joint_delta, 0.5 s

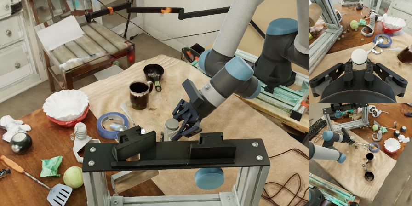R joints -177 -64 128 -196 -104 15, 588 107 82, 66 -21 -72, -30 -95 0, 38. Camera 1086 731 910, -42 -62 -67, -83 56 0

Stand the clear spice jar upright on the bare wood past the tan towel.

R500490501501500500462
